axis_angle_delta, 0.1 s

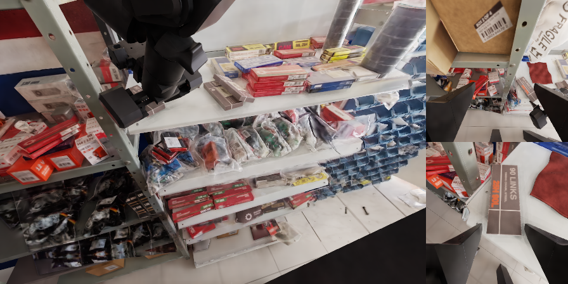R 390 128 20, 55 31 -78, 54 -84 5, 62. L 348 309 292, 77 -1 -63, 0 -100 1, 86. Camera 46 79 232, 68 -17 -71, -25 -97 0

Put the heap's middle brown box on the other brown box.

right position: -0.9 -0.7 1.8; rotation: 0.25 0.91 -0.32 0.4; gripper: 6.2
left position: 0.0 0.0 0.0
